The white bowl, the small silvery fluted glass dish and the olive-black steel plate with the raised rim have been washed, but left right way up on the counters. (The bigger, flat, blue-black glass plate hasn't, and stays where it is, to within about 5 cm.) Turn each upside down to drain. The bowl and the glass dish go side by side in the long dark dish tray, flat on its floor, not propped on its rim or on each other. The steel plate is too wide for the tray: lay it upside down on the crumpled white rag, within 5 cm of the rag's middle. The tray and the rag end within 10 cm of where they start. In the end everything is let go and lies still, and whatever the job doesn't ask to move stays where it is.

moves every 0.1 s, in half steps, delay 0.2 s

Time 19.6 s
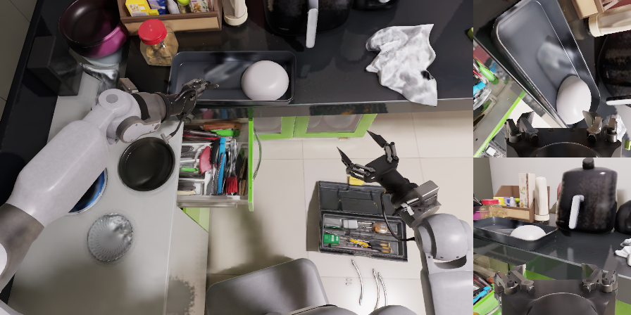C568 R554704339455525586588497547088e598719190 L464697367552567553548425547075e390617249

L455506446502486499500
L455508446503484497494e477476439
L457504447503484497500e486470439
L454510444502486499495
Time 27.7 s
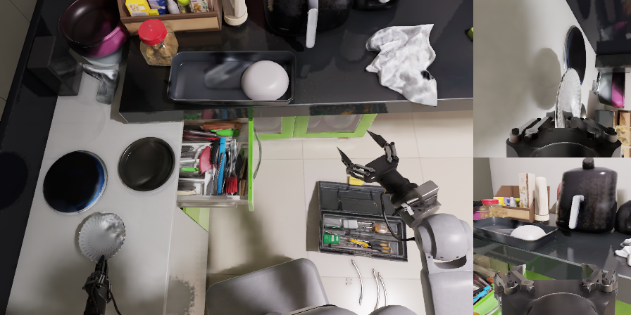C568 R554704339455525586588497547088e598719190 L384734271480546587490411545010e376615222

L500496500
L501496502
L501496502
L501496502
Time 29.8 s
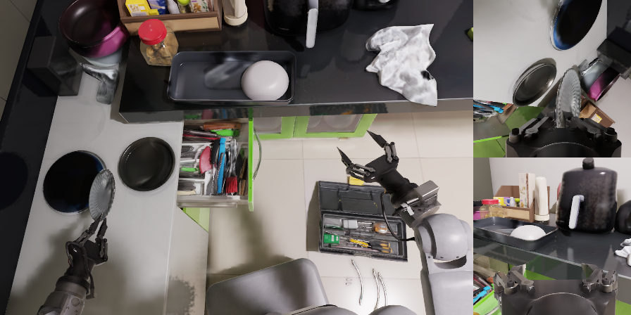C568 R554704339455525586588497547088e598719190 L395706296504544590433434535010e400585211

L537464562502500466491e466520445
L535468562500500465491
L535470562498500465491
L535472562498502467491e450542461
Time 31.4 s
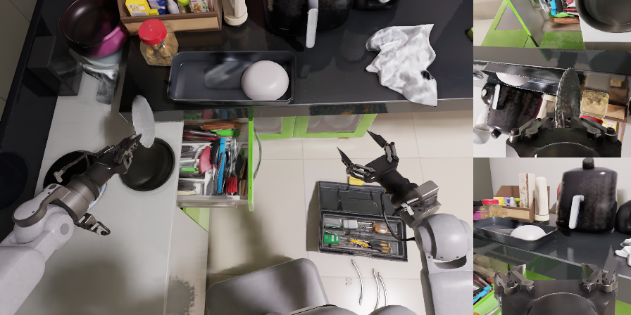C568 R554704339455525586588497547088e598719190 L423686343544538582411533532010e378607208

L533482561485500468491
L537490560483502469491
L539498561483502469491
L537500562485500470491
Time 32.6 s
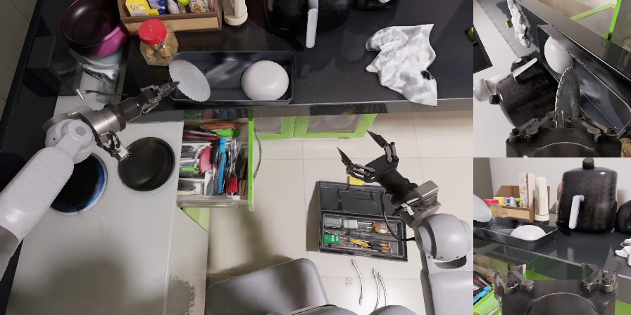C568 R554704339455525586588497547088e598719190 L447685378569533565453588505010e388618248

L514498536489500487491
L517496539485500484491
L523500540487500485491
L510500525494500490491
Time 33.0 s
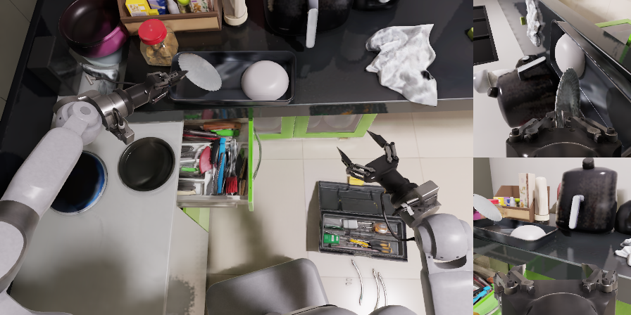C568 R554704339455525586588497547088e598719190 L452686385573532560464593494010e393623256

L506498520494500492491
L507496522492500490491
L511496523494500490491e506526518
L506498518496500493491e501526513
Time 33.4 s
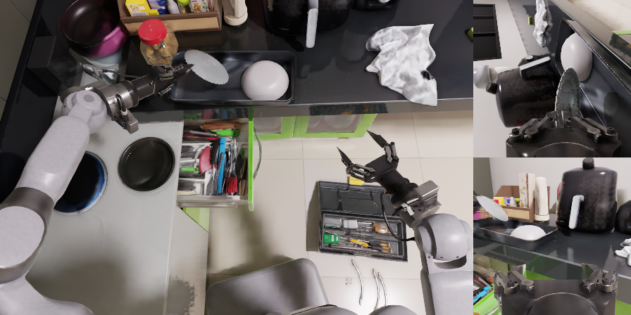C568 R554704339455525586588497547088e598719190 L455686389575531558470595488010e396628262

L505496515496500493491
L505494515496500493491
L506490516496500491491
L506486516496500489491
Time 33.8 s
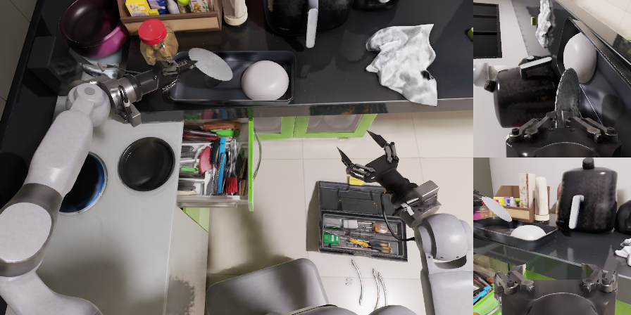C568 R554704339455525586588497547088e598719190 L457688392576533556471594484010e395635263

L505486512500500490491
L499488506502502492491
L495494503
L495490503e502492500
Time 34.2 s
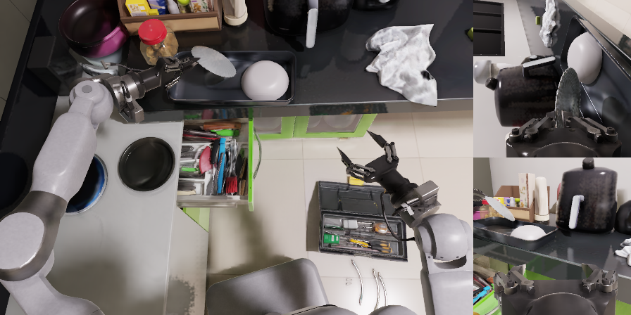C568 R554704339455525586588497547088e598719190 L458688394577531556475595482010e391645263

L497494503e506484501
L495496503e505484503
L498496501
L500494502
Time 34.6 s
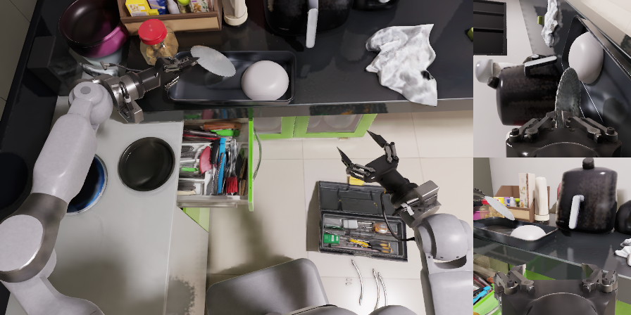C568 R554704339455525586588497547088e598719190 L458687394577530557476595482010e391647262

hold
hold
hold
hold
hold
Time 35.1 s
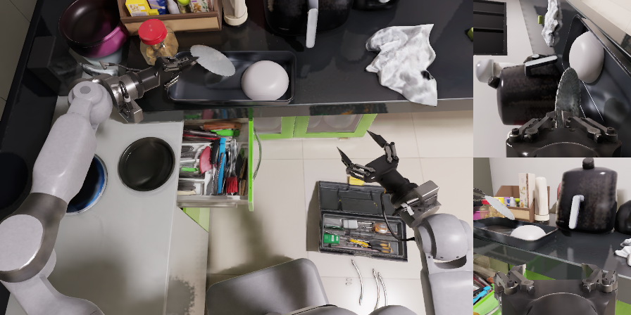C568 R554704339455525586588497547088e598719190 L458687394577530557476596483010e391647263

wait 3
L501522502502500500491
L503546503502498500491
L505564503
L508564500500498500491
L506546501
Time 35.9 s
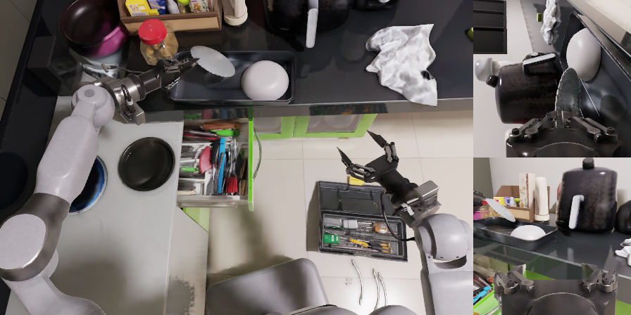C568 R554704339455525586588497547088e598719190 L458691395576529558476596484010e391649263

L502538499
L502516499498500500514
L498502500498500501511
L495504497494500509512
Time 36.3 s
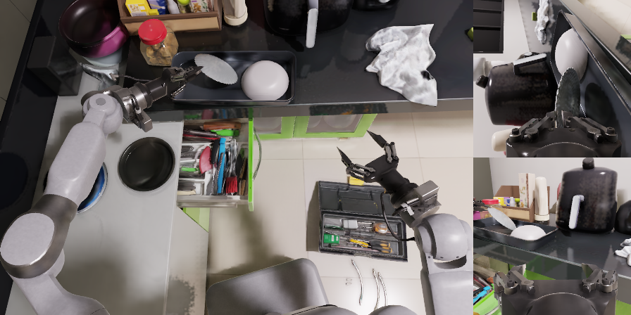C568 R554704339455525586588497547088e598719190 L459699395576528559477596484011e391652264

L493510494491500512505
L494516492488502518509
L492524490482502523507
L493524494482500524511
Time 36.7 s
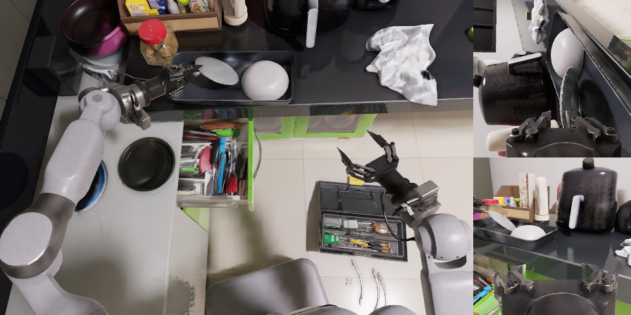C568 R554704339455525586588497547088e598719190 L457700394574537556470593478025e392649264

L493524494482500523508
L495528495482502523511
L495530497482502524508
L496530501484500525511
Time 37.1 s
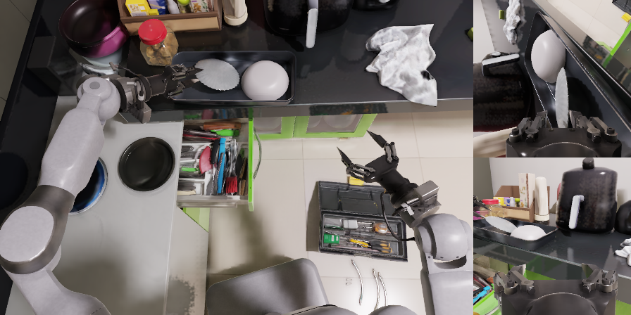C568 R554704339455525586588497547088e598719190 L456704393568553551457585468036e395644266

L498530501484500525508
L498532500482500523508
L500530502485500521500e533522524
L500526502488500516500e526534521
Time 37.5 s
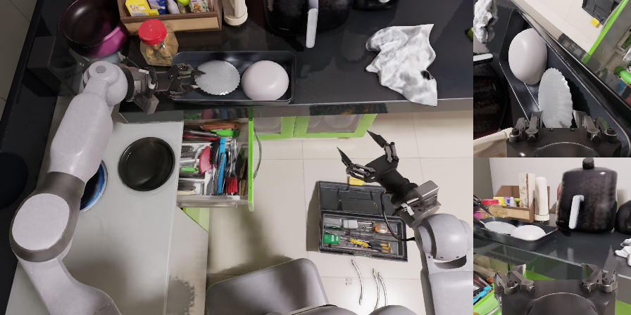C568 R554704339455525586588497547088e598719190 L455711392556572542442570457049e403642271

L504526501489500512500
L497516497492500506500
L492508492
L486502489
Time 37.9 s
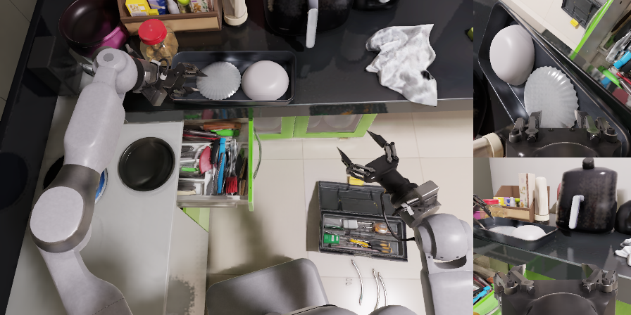C568 R554704339455525586588497547088e598719190 L455714392549579537437562453051e407645275

L487500487
L487494485
L481486483
L477472482
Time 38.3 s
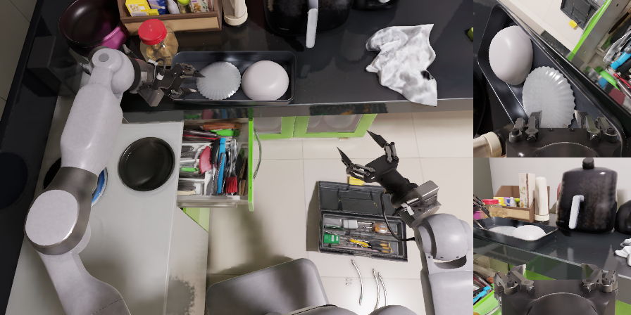C568 R554704339455525586588497547088e598719190 L453713391549579536437561453051e405646274

L476466480
L487478487
L496496493
L503508495
